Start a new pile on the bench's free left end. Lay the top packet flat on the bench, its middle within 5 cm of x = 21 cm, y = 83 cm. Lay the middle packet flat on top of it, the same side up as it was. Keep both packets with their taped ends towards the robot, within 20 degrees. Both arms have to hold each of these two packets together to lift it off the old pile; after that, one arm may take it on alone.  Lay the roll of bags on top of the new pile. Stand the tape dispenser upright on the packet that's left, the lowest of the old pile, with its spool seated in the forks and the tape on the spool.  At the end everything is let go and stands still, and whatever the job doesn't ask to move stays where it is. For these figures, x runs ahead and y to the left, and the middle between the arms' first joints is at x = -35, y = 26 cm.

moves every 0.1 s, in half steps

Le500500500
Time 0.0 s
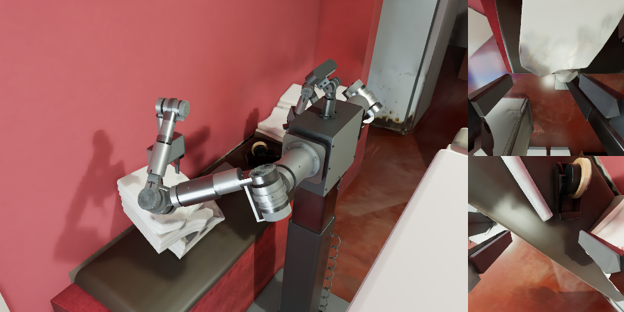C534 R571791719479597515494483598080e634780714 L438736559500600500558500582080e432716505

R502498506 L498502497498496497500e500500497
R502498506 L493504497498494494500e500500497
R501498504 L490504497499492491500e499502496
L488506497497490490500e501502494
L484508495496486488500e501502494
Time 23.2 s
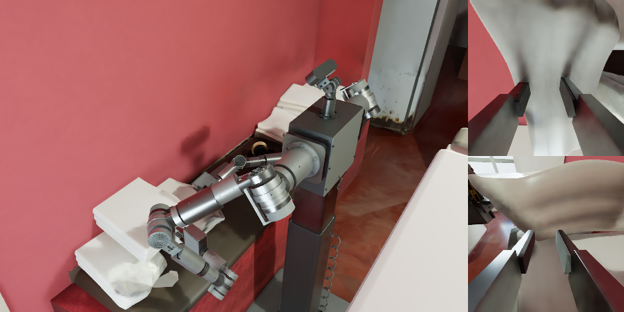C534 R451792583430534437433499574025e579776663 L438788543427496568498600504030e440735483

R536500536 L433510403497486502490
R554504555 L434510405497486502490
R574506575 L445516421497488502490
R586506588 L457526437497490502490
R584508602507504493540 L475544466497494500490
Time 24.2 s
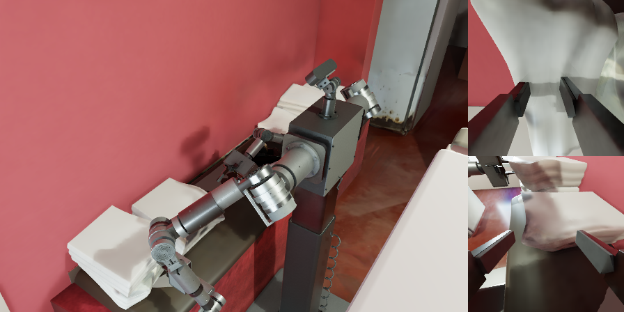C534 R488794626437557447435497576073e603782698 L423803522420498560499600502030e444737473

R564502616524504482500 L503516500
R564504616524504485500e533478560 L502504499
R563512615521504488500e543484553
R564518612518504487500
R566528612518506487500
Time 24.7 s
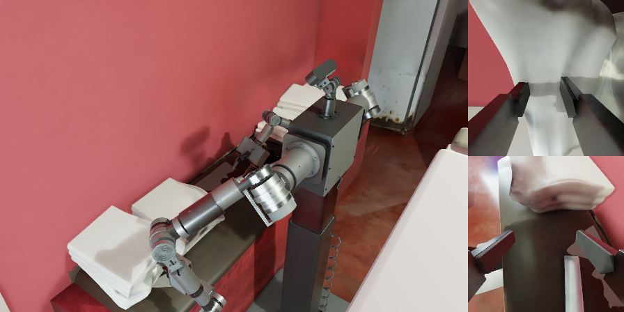C534 R505798655444574462436491576073e613777713 L423804522420499560499600501030e444738474

R565532611516506488500
R567540610513506491500
R566544608513508493500
R567550607513508493500e590498522
R566552605510506493500e589498514
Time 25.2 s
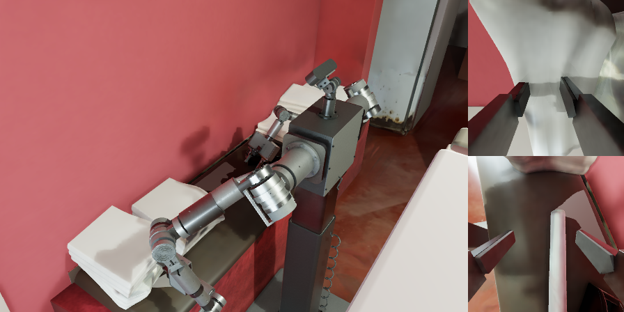C534 R521808682448581474439486578073e632774723 L424804522420499560499600501030e444738473

R567554602508506494500
R567554602508508494500
R559546588508508494500
R551540574506506495500
R534526550505504496500
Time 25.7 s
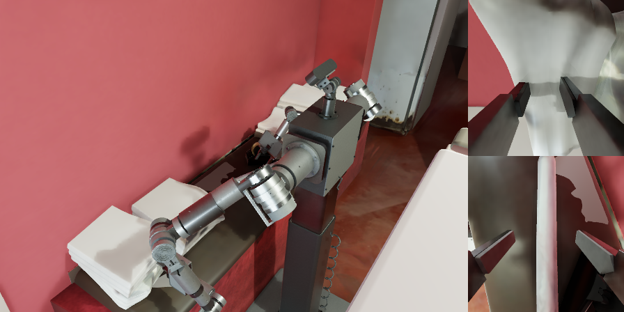C534 R535820703450585482442483580073e650771726 L424804522420499560499600501030e444738473

R523518532
R509506513
R504502505
R500500500
hold
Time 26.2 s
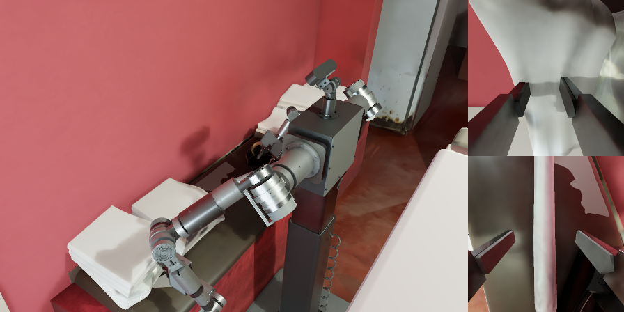C534 R537821706451585483442483580073e652770726 L423804522420499560499600501030e444738473

R493512497 L500506500499502496540
R486524495 L500512500498502494540
R472548488 L500514500498500494532
R460568482 L498510501499500496507
R463564480 L500508500501500494500
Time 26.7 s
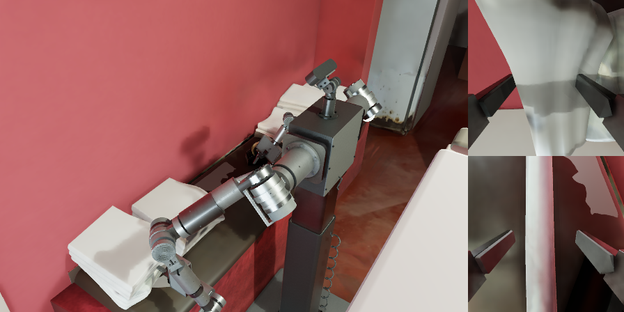C534 R531831706450585484443482580073e648774723 L424807523420503561502600497071e444738474

R472552481 L500508500501500494500
R475544486 L500504500
R477540489
R481532491 L506500495
R483528490 L515500489
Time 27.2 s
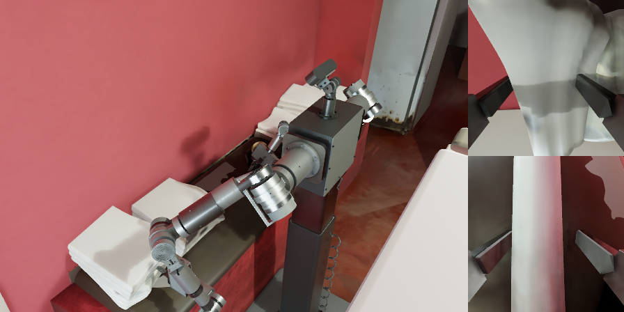C534 R525841703450585483443482580073e643778719 L424808522420504560503600497071e444738473

R491516494500498500460 L531502478
R498504497500498500460 L545502467
R503502500502500499460 L552504460
R504498502502500499460 L552504460
R501498502500500500460 L538504470
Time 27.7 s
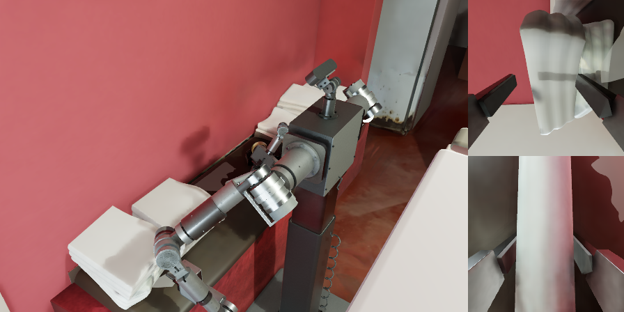C534 R524842702450585483443482580049e642778718 L435808514420504560503600497071e447743470

R500500500500500500460 L524504482
L511502492
L505502496
hold
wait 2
R500488500 L502496503502504499508
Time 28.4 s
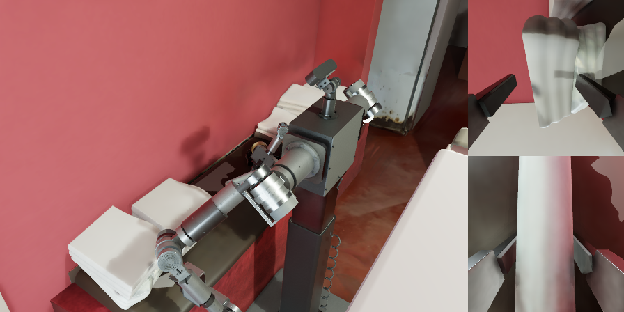C534 R525842701451585483442483580049e642778719 L437808512421505561503600497073e448744470

R502476499 L506492505502508499508
R501448492 L513484511502516499500
R499422488498498501490 L519476516503524500500
R489404481500492503490 L526464523501534502500
R483398473501490502490 L533458528501540502500
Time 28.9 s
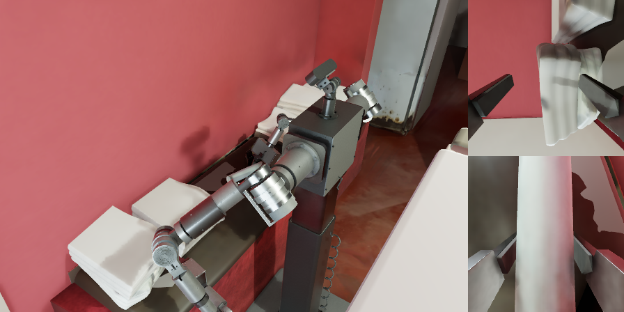C534 R525826697453586481439484578049e638775722 L444802517436504577503600498078e445738471

R468390456501486504490 L534452530504544502500
R458388442501482504490 L536450533504546502500
R451390432500480503490 L533452543504546502500
R447390430500478503490e391480492 L533454553504548502500
R443400421502476503490e383482478 L533456570503548500500
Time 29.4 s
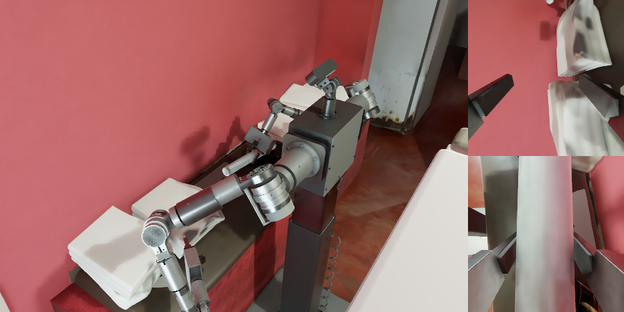C534 R516800683457586474427484567049e618769723 L454791527474501596501600499078e438725480

R439410408500476503490 L531458581503548500500
R437426400500476503490 L529462598504546502500
R436440394500476503490 L527468609502542503500
R437460385500476503490e392492422 L523474614501538502500e490460630
R436472381501478502490e400498407 L522478615502536499500e501466638
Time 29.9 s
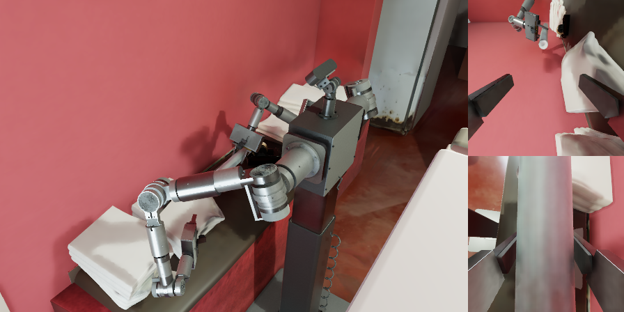C534 R500786658462586466415483551048e590764712 L461783552512500599501600499078e433713506

R437482372497478500490 L525484610502534499500
R440486376498478501490 L521484601501530502500
R451490397500482500490e435490414 L516486580501526502500
R458492412500484500490e448494414 L514488567500522500500e531498611
R472494434497490500490 L513494545500514500500
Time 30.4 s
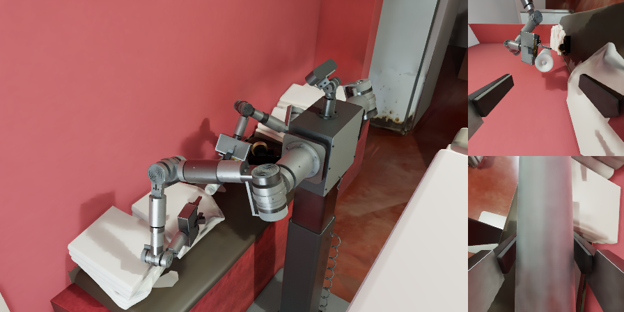C534 R487784632468586460409483537048e573761692 L465780573533500594500600500078e437708531

R485496459498492501490 L513498528500510500500
R493496483 L504500512e510506527
R496498495e497504485 L502500503e507506517
Re498504487 L503502500
R499498496
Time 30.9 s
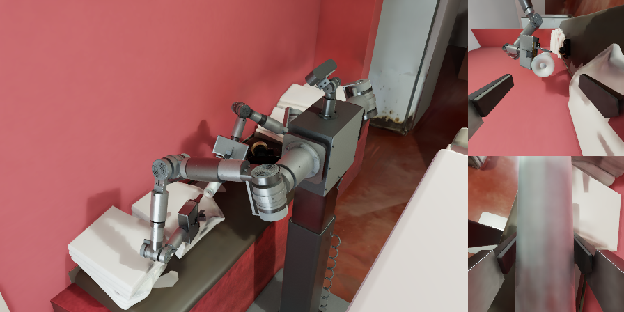C534 R486784629468586459408483535048e571761688 L466780576536500593500600500078e439708537

hold
hold
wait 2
L504500509
L508498519
L519496540e525504551
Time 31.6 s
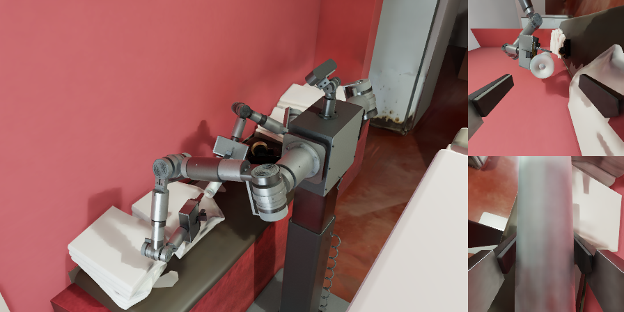C534 R486784629469585459408483535048e571761688 L467780579536500593500600500078e440708540

L528496559e534506571
L535500561
L529498558
L524498550
L523498545
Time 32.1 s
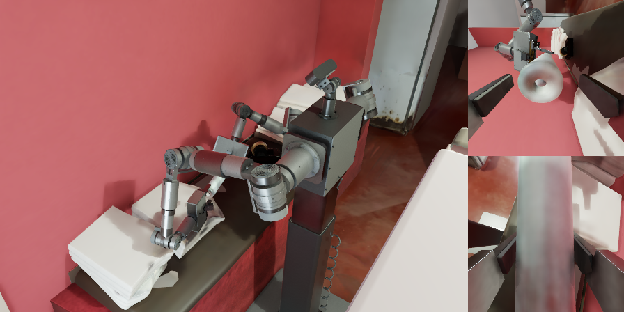C534 R486784629469585459408483535048e571761688 L473779593536500593500600500078e447708553

L516498535
L514500527
L508500514500500500460
L504500505500500500460
L500500500500500500460
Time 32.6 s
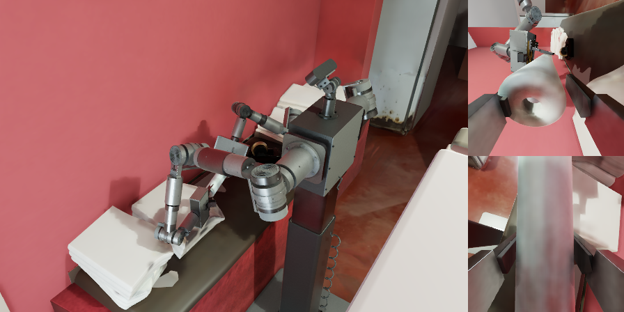C534 R486784629469585459408483535049e571761688 L475780597536500593500600500047e451708558

L500498500500500500460
L500498500500500500460
L500500500500500500460
hold
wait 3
R500500500500500500522
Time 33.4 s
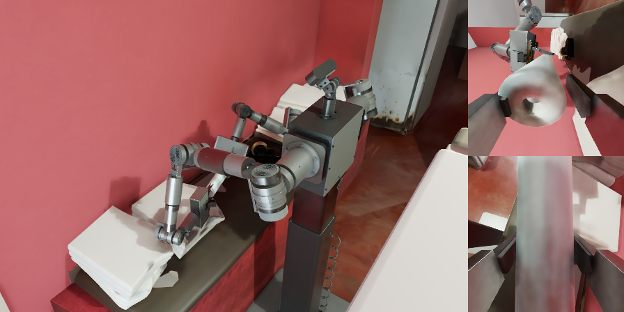C534 R486784629469585459408483535051e571761688 L475780597536500593500600500047e451708558

R500500500500500500522
R500500500500500500516
hold
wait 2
R502488503
R506476508
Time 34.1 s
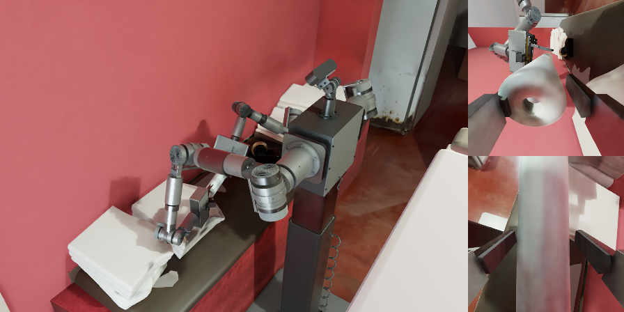C534 R486782629468585458408482534070e570761688 L475780597536501593500600499047e451708559

R512448516
R516426523500502500500e483478497 Le512510516
R524426540499506498500e492486499 L496498491502498499490e511516515
R533438545496510498500 L496500481500496500490
R544474567494516499500 L481496457501488502490
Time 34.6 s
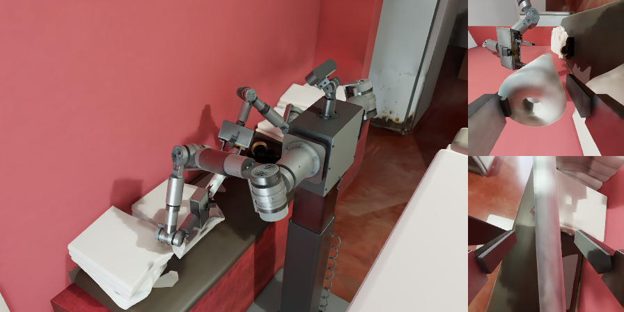C534 R493766637467585458409484539070e570758690 L474779595534500594500600500047e451711559

R556504588493522497500 L472492437503482500490
R567524602491526494500e569558531 L460490410502474499490e473540456
R571530609491528494500e579560527 L453490394502470499490e468546442
R574532607489528495500 L453494384502470499490
R574532609489528495500 L448492380503468500490
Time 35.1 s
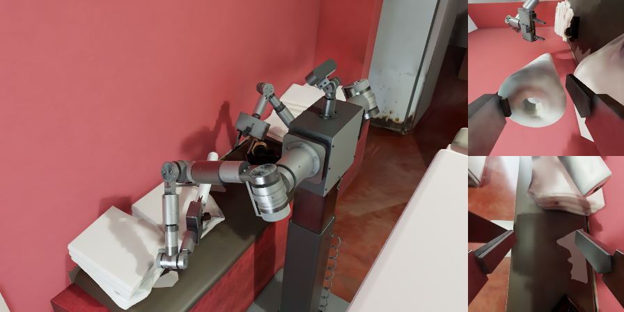C534 R510771663461583460420491560070e588770700 L464775570511496599499600504047e443719543

R575536611491530494500 L442494379502466499490
R575538611492530496500 L439496378502466499490e458518370
R574540609493528497472 L437502378501466502490e461506358
R576544608493528497472 L429502378501464502490
R577548607494530499489 L429506381501464502490
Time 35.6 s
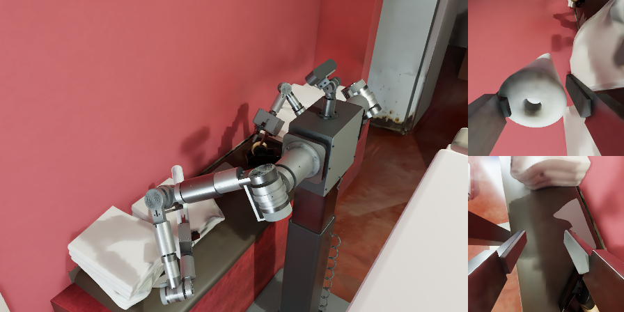C534 R528780691453581465438498578044e614779708 L448775540481494598499600506047e435724512

R577550607494530499500 L430510383501466502490e493494360
R576552605496528498500 L428514387501466502490e499482355
R575554604497528500500 L420512385502464503490
R577556603497528502500 L425514389502466503490
R578560601497528502500 L431516394500468503490e521492396
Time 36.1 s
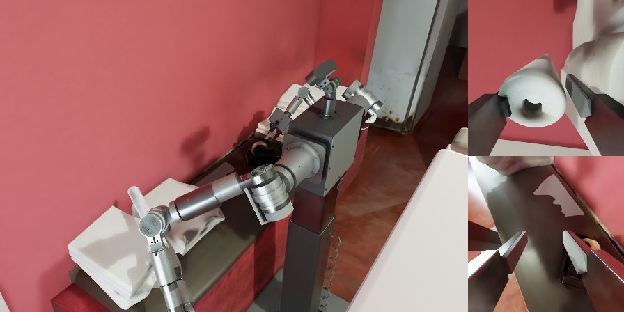C534 R546792718443578476460499591043e643783709 L430780513453492588497600507046e436724483

R579560599497528500500 L449530419500476503490e524502414
R576558595497526500500 L460540435500482503490
R566548581497522502500 L483558466500490500490
R555542566496520501500 L498566487
R536530543497512500500e524502482 L504556495
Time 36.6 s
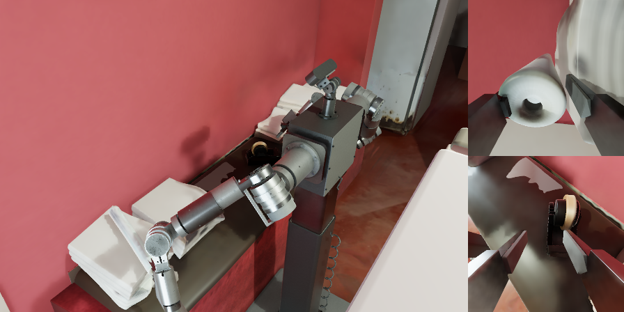C534 R561804739437577486478500598043e661783704 L423792502444491583495600507047e441731471

R523518525500506500500 L503542498e516530488
R508506511 L503530498e512520486
R504504502 L500522497
L500512497
L502504499
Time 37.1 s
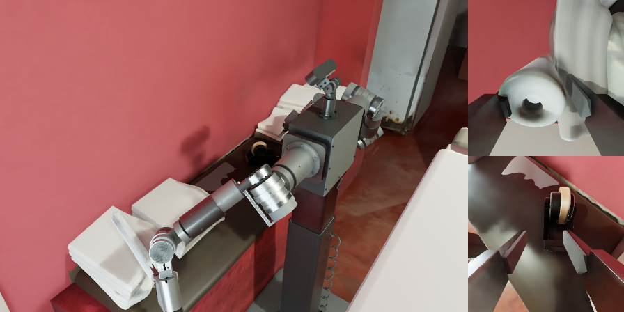C534 R563805741437577487480500598043e663783703 L423798503444491583496600508047e444736470

hold
hold
hold
hold
R494510499 L502500499500500500530
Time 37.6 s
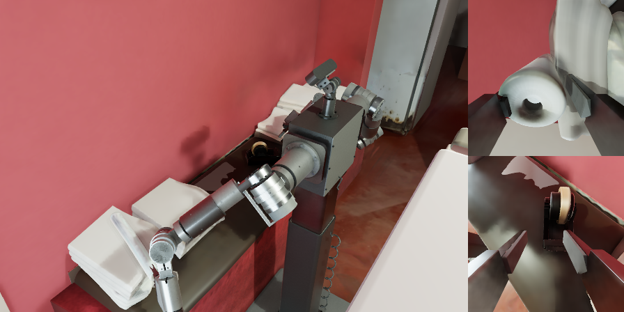C534 R563805742437577488481500598043e663783702 L423798502444491583495600508050e444736470

R492520499500502500500 L502500499500500500530
R481542494 L500500500500500500521
R470564489499502498500
R464576484497504500500
R461580484
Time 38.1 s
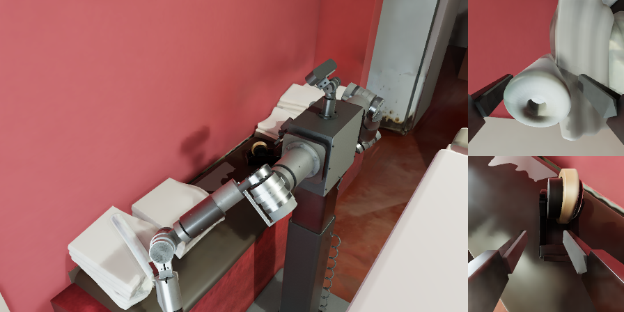C534 R557819741437577490484499599043e660787697 L423798502444491583495600508076e444736469

R468570483497502500500 L506502491
R473554487 L513502481
R477540492 L530506459e520510466
R480534492 L541508441e529516455
R481532494 L544510428
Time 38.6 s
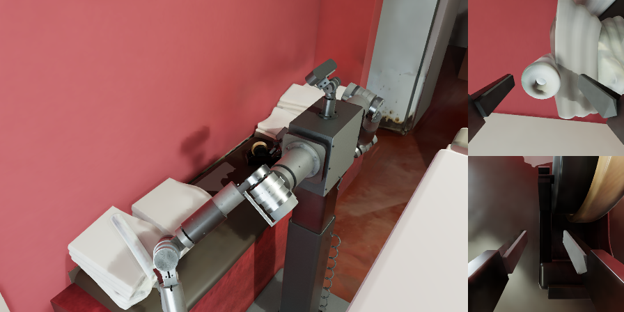C534 R551832739437577490484501599043e655790693 L429799494444490582494599509076e448739464

R481532494 L547512429
R485528496 L534510448
R486522495 L523508466
R492512499500502500460 L511502485e510496480
R497504500500502500460 L504502495e505492484
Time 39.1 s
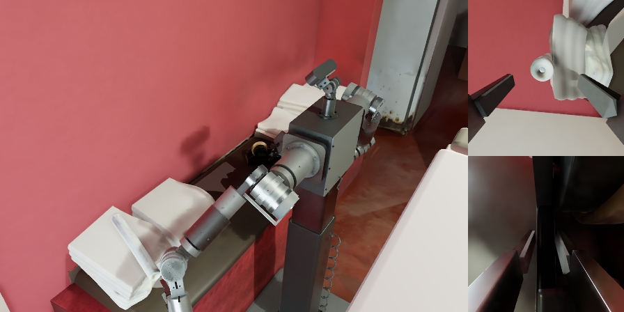C534 R548837739437577490485501599019e653791691 L436800485444490583495600509076e453743458

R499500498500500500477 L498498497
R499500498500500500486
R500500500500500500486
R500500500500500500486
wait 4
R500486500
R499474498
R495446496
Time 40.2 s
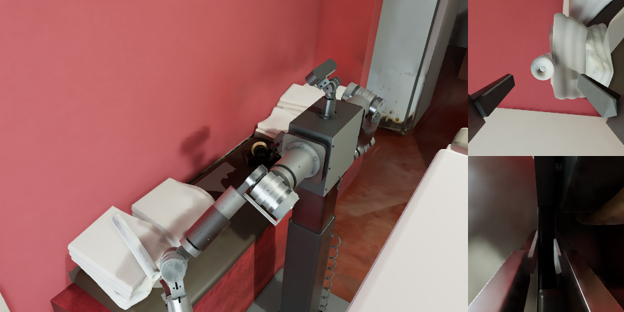C534 R548835736438577489485502599014e652791691 L435800484444490582495600509076e454743457

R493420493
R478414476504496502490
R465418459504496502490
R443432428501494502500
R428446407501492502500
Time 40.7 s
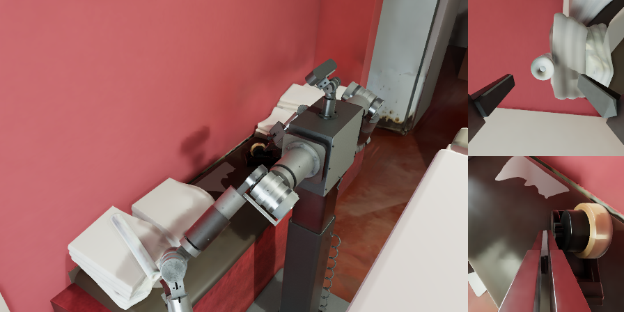C534 R539815726437577489483500599000e647790694 L435800484444490582495600509076e454743457

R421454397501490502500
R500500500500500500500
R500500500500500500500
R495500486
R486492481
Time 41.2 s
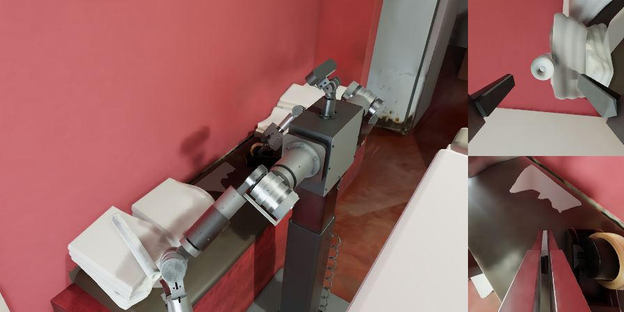C534 R532812716437577487480501598000e641791692 L435800484444490582495600509076e454743457

hold
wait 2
R509496506500500500540
R519494513500500500540
R541490530500502500526
R560486543
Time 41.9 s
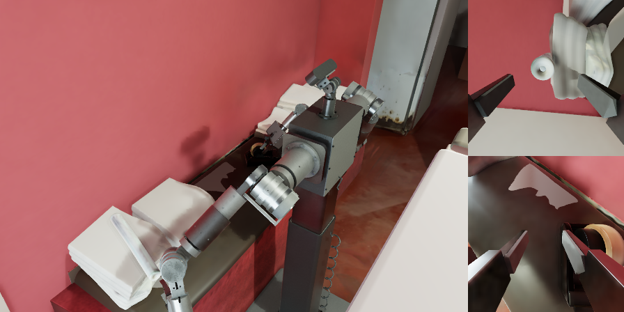C534 R538810721437577487481501598040e645790694 L436800484444490582495600509076e454743457

R582482559500504500500
R596478569
R589480562502504499500
R576484554
R553490536
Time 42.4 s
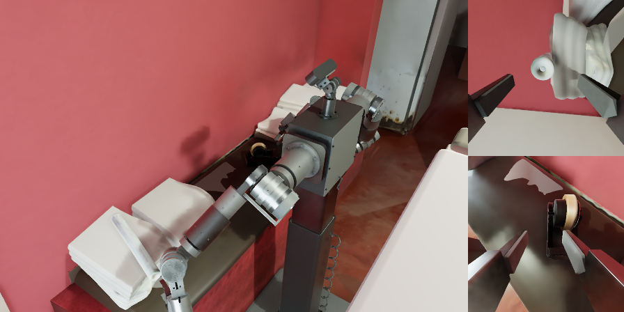C534 R558804735436576489483500599041e659786699 L436800484444490582495600509076e454743457

R534496523500502500500
R514498509
R505500504
hold
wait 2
R496510498
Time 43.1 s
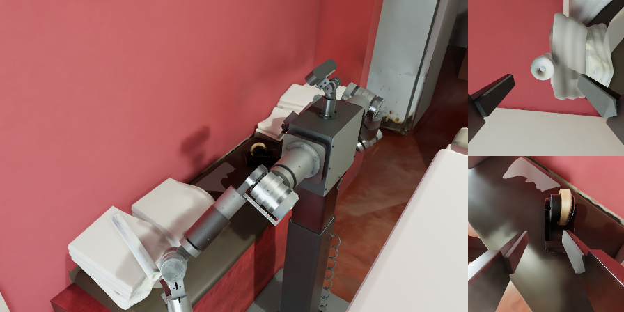C534 R561804737436576489483500599041e661786699 L436800484444490582495600509076e454743457

R492522499
R479546495
R473566493
R467580489500502500500
R465586489
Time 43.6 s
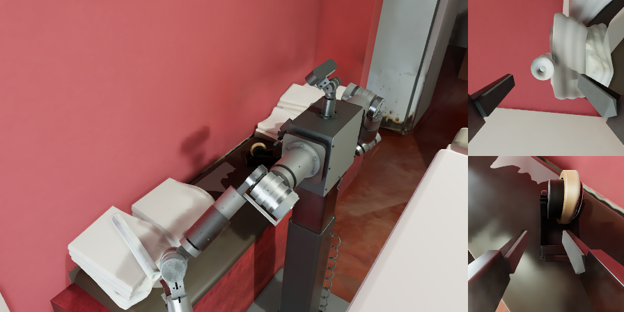C534 R556819738436576491485499599041e659788694 L436800484444490582495600509076e454743457

R468572486
R475554489
R478542494
R481536494
R481534494
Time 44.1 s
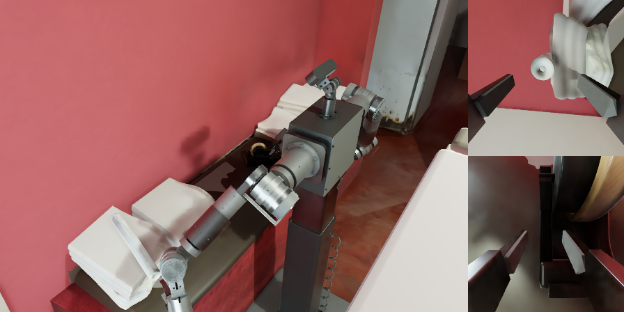C534 R550832736436577491485499599041e655791690 L436800484444490582495600509076e454743457

R481534494
R484528495
R486522495
R490512497500500500460
R497504500500500500460
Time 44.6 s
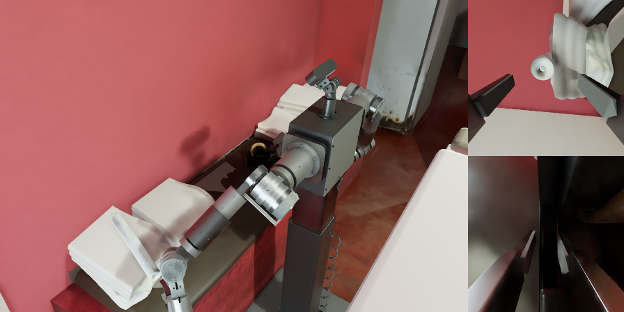C534 R547837735436577491485500599018e653792688 L436800484444490582495600509076e454743457

R500500500500500500478
R500500500500500500487
R500500500500500500486
R500500500500500500486
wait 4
R499486498
R499474498
R495446496
